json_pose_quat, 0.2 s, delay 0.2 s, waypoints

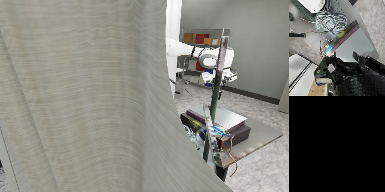R -447 62 308, -5 -11 -99, -62 -78 12, 71. Camera 404 704 728, -42 -83 -38, -89 45 0
{"arm": {"position": [-0.447, 0.062, 0.308], "rotation": [0.059, 0.943, -0.327, -0.008], "gripper": 0.071}}

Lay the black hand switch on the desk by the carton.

{"arm": {"position": [-0.374, 0.071, 0.328], "rotation": [0.056, 0.906, -0.420, 0.015], "gripper": 0.070}}
